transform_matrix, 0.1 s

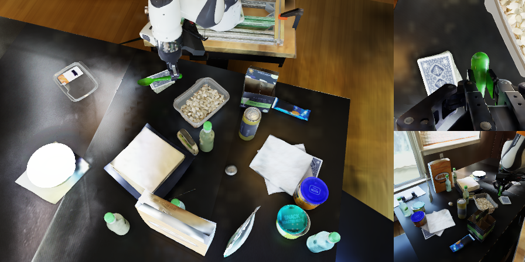R 316 -148 108, 0 1 -100, 94 35 0, 20. Camera 970 6 1001, -44 -5 -89, -10 99 0
matrix: -0.354 0.935 -0.005 0.316 0.935 0.354 0.005 -0.148 0.007 -0.002 -1.000 0.108; gripper: 0.020

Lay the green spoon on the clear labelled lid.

matrix: -0.351 0.936 -0.003 0.316 0.936 0.351 0.005 -0.148 0.006 -0.001 -1.000 0.109; gripper: 0.000
